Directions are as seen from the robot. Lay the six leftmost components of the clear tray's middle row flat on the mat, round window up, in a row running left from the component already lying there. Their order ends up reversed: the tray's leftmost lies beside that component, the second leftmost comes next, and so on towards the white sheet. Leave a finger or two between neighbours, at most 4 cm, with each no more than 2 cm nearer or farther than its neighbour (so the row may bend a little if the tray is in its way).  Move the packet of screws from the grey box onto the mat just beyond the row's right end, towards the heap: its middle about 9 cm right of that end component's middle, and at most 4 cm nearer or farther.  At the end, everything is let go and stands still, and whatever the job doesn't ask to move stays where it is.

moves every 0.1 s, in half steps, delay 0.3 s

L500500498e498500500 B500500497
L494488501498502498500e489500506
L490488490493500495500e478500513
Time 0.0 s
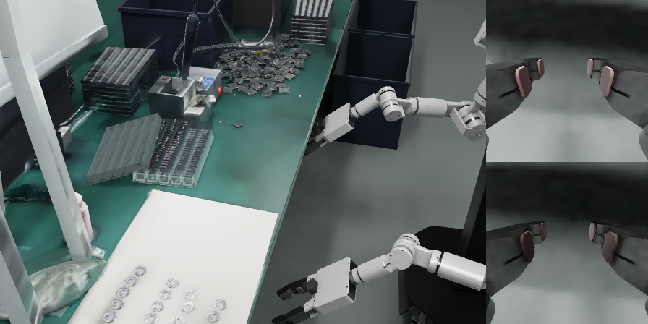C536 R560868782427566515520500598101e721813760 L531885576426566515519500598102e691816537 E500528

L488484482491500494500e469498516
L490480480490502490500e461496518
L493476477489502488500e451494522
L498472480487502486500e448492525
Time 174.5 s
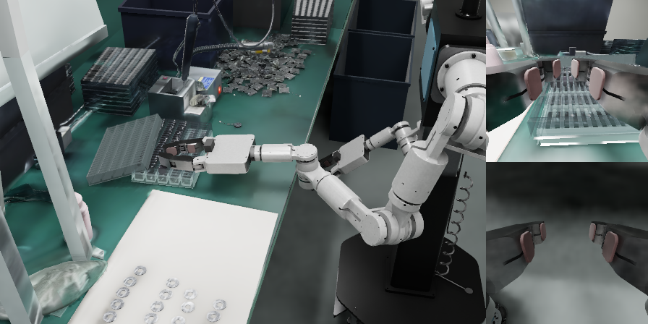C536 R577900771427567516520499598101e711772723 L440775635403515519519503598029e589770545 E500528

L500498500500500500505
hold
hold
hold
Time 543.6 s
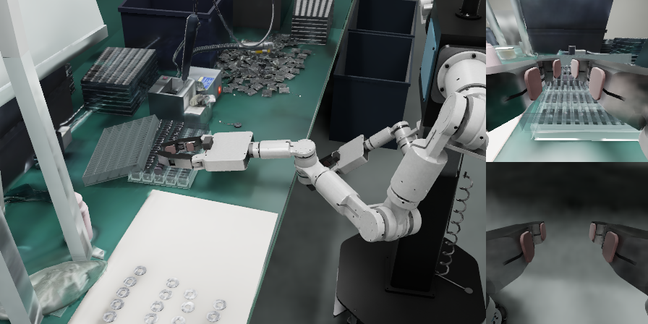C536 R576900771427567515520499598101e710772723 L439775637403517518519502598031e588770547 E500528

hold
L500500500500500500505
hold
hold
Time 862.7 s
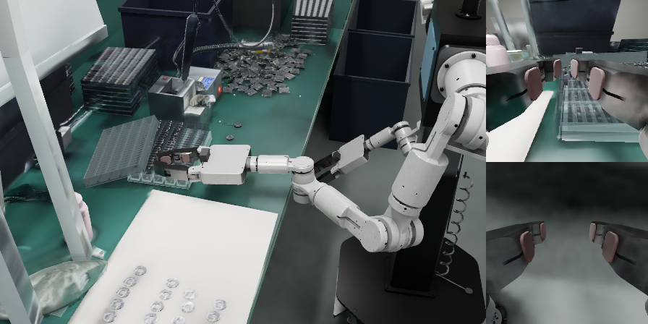C536 R577900771427567516520499598101e710772723 L436776626402512517518504598031e588769537 E500528

hold
hold
hold
hold
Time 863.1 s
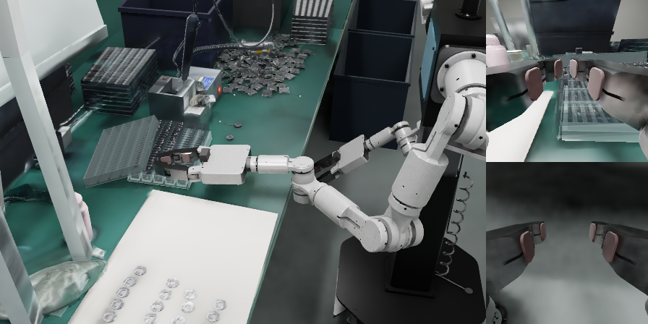C536 R577900771427567516520499598101e710772723 L436776626402512517518504598030e588769537 E500528

hold
hold
hold
hold
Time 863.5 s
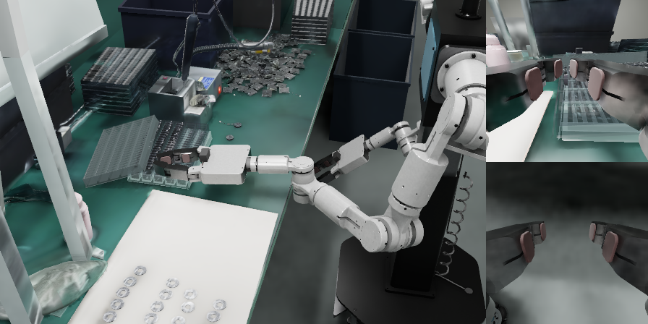C536 R577900771427567516520499598101e710772723 L436776626402512517518504598027e588769537 E500528

hold
hold
hold
hold
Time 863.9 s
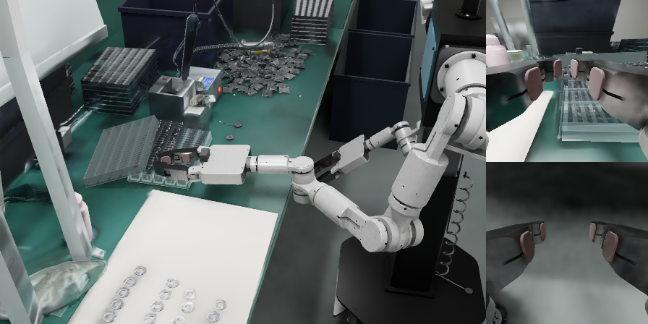C536 R577900771427567516520499598101e710772723 L436776626402512517518504598027e588769537 E500528

hold
hold
hold
L500502500
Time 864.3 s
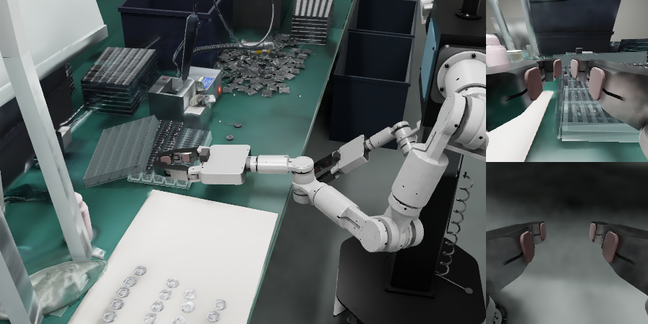C536 R577900771427567516520499598101e710772723 L436776626402512517518504598030e588769537 E500528

L500504500
L500502502500500500496
L498502500500500500492
hold
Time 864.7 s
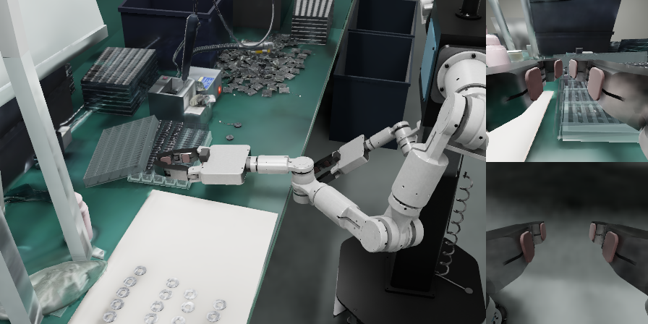C536 R577900771427567516520499598101e710772723 L436776626402511517518504598029e588769537 E500528

hold
L498502500
hold
L498500500
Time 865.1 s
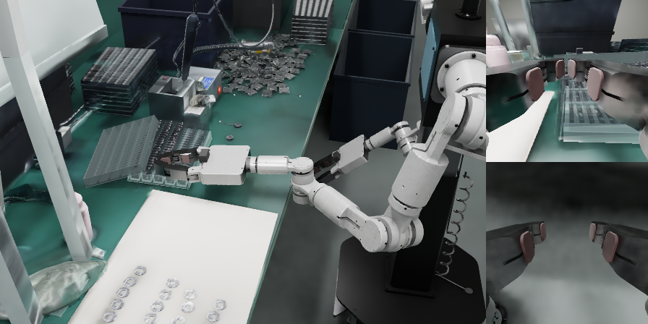C536 R577900771427567515520499598101e710772723 L435777626402511517518504598021e588769537 E500528

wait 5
L500496500
L500492500
L500486500
L502480500
L504476507500500488539
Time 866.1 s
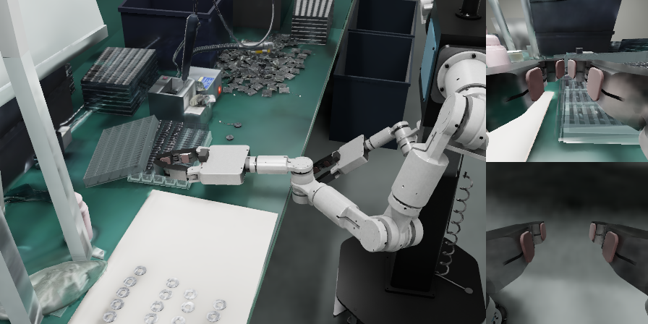C536 R577900771427567515520499598101e710772723 L435776626402512517518504598021e587769538 E500528

L505476513499500476539
L505472517502500477512
L502480522500500482522
L501490526501498484526
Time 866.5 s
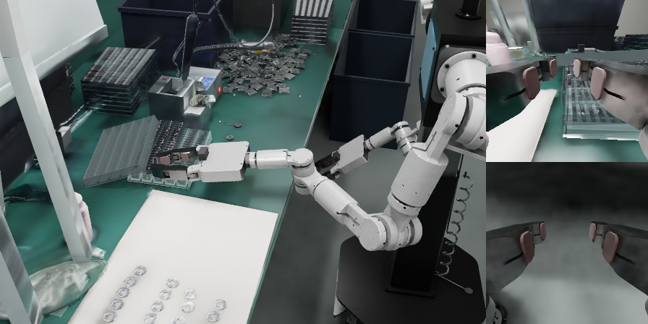C536 R576900771427567515519499598101e710772723 L436775625404522516517504598061e586768540 E500528

L499490527501498485506e479482549
L499490525501500485500
L500494518502500489500
L501494516500498492523
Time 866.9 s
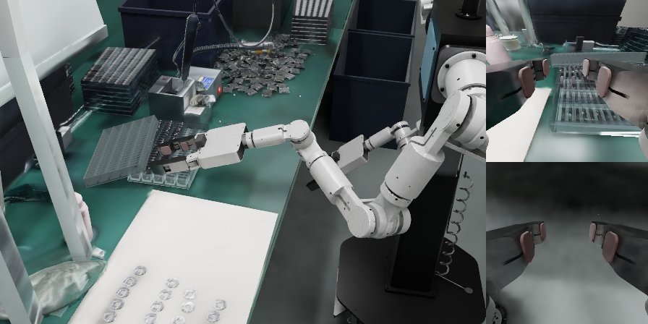C536 R576900771427567515519499598101e710772723 L437773631408535515517501599080e580764547 E500528

L503498516500498490522
L501494516502500489506
L501496514502500489500
L498494513500498492500
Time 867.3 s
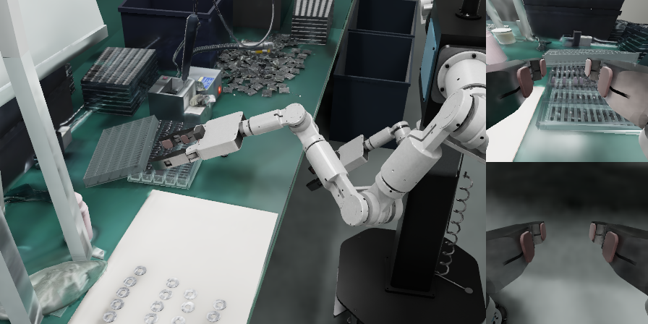C536 R576900771427567515519499598101e710772723 L438772635411544515516499599102e576759555 E500528

L500498512500498492500
L500498510501500494500e476476505
L499496506e478480494
L501496504499500496500
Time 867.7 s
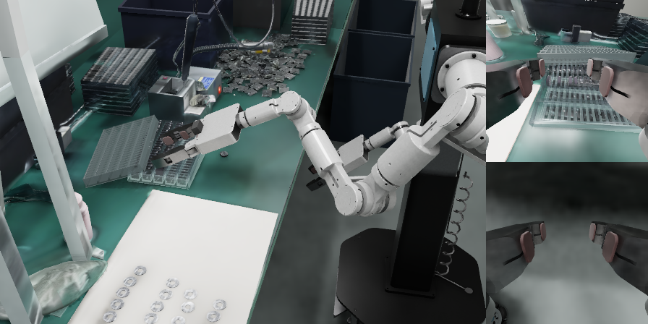C536 R576900771427567515519499598101e710772723 L438772637414549514515497599102e573756559 E500528

L503502504
L501500504500500498500
L503502504499500496500
L503500504
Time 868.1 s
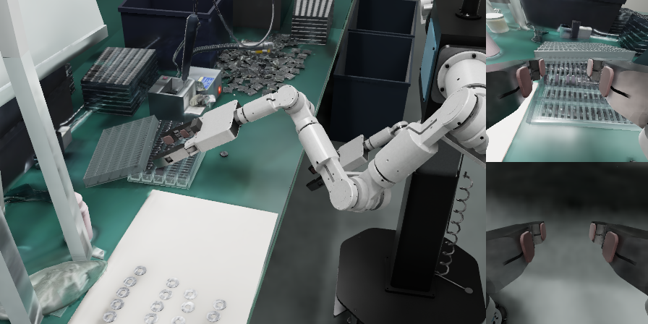C536 R576900771427567515519499598101e710772723 L438772638416552515515496599102e570753560 E500528

L503498504500498498500e487488496
L503500504e485486495
L501498504500500498500
L503502504
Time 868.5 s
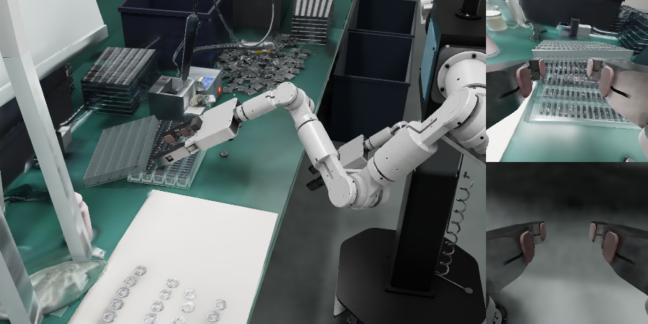C536 R576900771427567515519499598101e710772723 L439773639417554514514496599102e569752561 E500528

hold
L498500500
L494498501
L494498501
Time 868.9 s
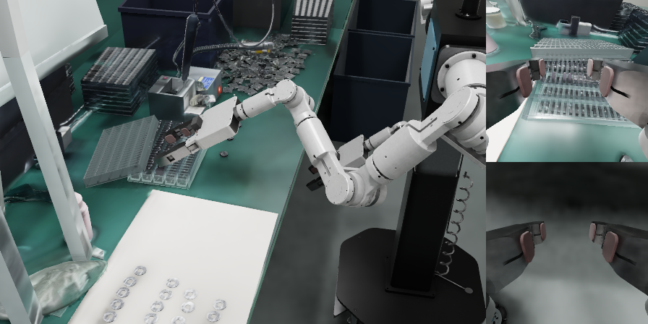C536 R576900771427567515519499598101e710772723 L440773640418555514514496599102e567750561 E500528

L494498501
L496498501e491490496
Le491492494
hold
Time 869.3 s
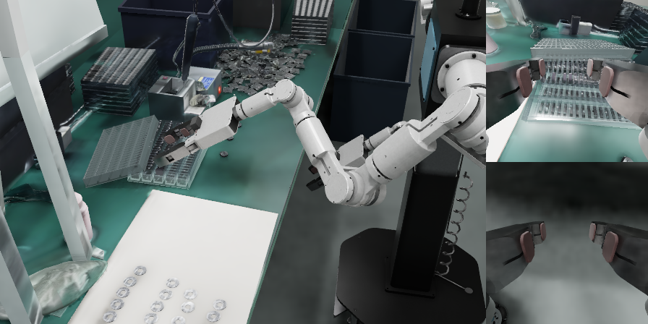C536 R576900771427567515519499598101e710772723 L439773640418555514514496599102e567749561 E500528

hold
hold
L500502500
L498504500
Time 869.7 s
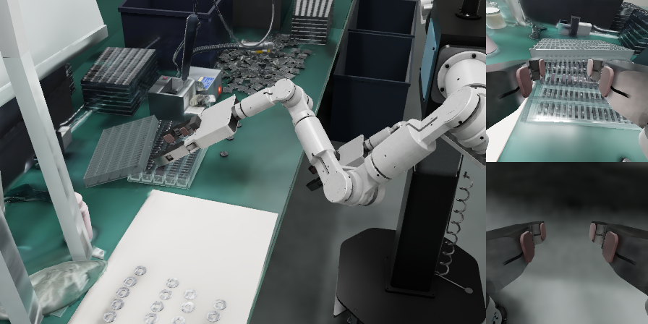C536 R576900771427567515519499598101e710772723 L438773640418555514514496599102e566749560 E500528

L498506500
L500504500
L500504500
L500506500
L500506500
L500504500
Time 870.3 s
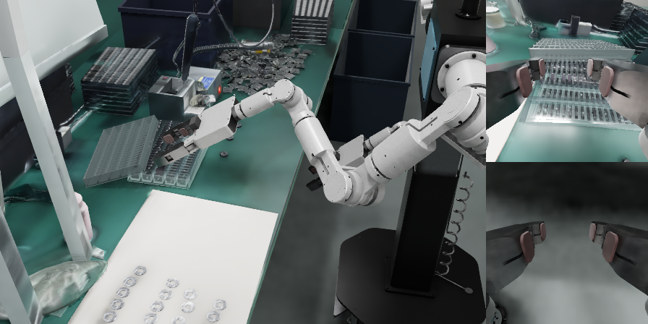C536 R576900771427567515519499598101e710772723 L438774640418555514514496599102e566749560 E500528

L500504500
L500506500
L500504500
L500504500
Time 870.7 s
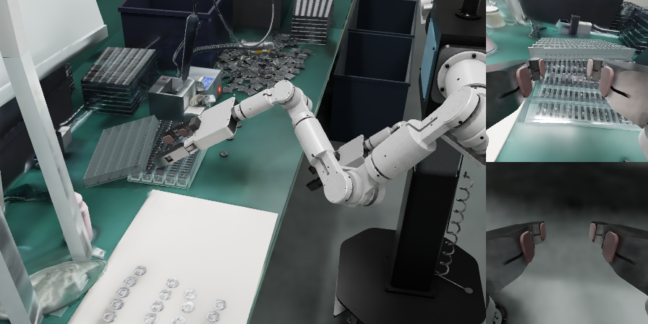C536 R576900771427567515519499598101e710772723 L438774640418555514514496599102e566749560 E500528

L500506500
hold
hold
hold
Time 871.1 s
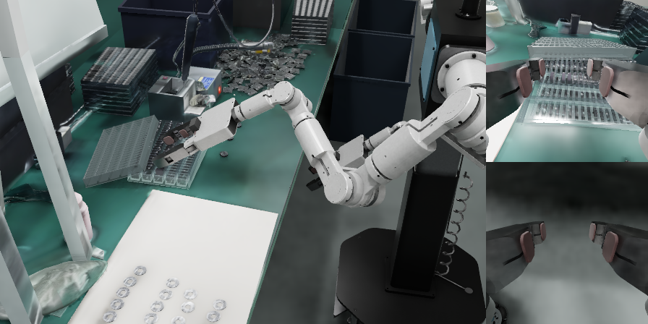C536 R576900771427567515519499598101e710772723 L438775640418555514514496599102e566749560 E500528

hold
L500500500499500496500
L498502500498500492500
L496500501500500492500
L496498501501500494500
L496498501499500494500
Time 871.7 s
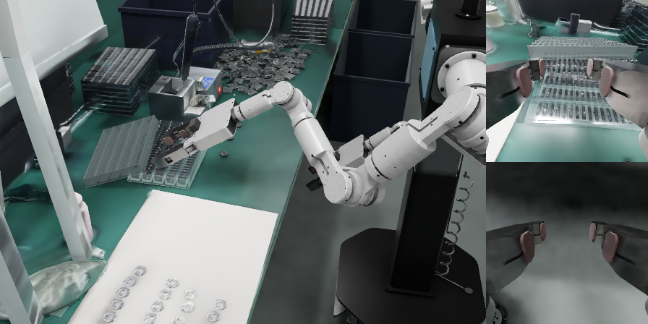C536 R576900771427567515519499598101e710772723 L438775640419557514514497599102e566748561 E500528

L496498501499500494500
L494498501499500494500
L494500501499500494500e480470500
L496498501e483476495
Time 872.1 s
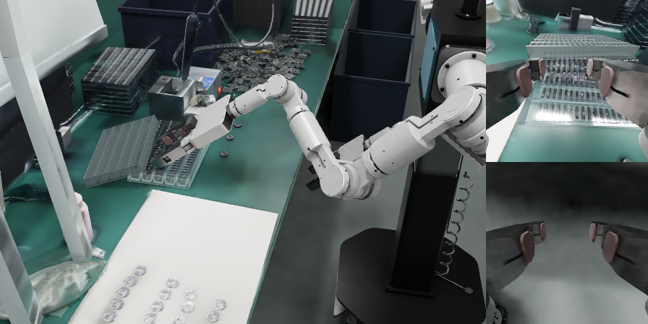C536 R576900771427567515519499598101e710772723 L437775641422561514514497599102e563744562 E500528

L496498499
L498502500
L498502500
hold
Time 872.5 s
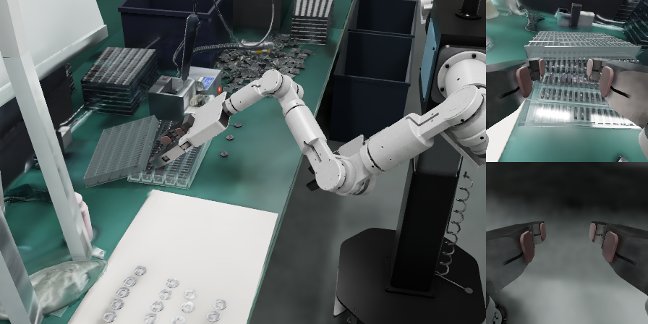C536 R576900771427567515519499598101e710772723 L436775641424563513514496599102e561741563 E500528

hold
L500498500
L504498499
hold
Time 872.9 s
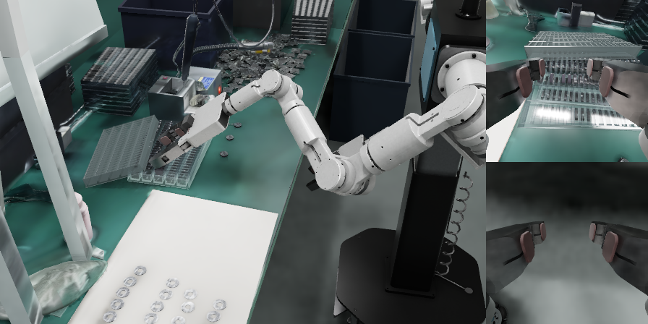C536 R576900771427567515519499598101e710772723 L436776641424563513514496599102e560740562 E500528

Le493492497
L498500500e493492497
L496502501
hold
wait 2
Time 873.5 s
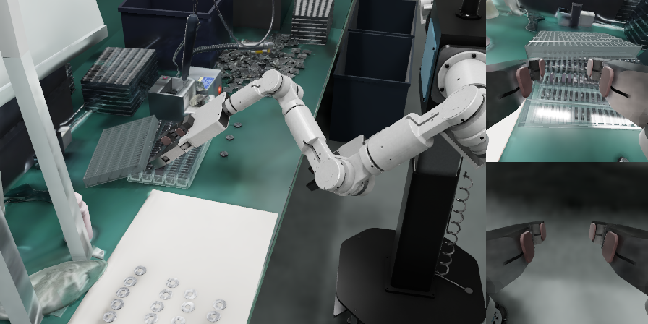C536 R576900771427567515519499598101e710772723 L436776641423563513514496599102e560740562 E500528

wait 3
L500498498
L502498498
L498494500
L492490502
L500480500499500494500
L506474499498500488500
L502478502498500492500
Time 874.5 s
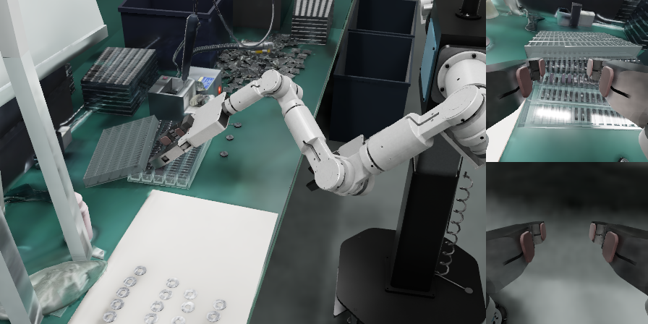C536 R576900771427567515519499598101e710772723 L436776641424563513514496599102e559738563 E500528

L500486502498500492500
L504490499498500488500e478454504
L502496498498500492500e479462498
L498492498499500496500
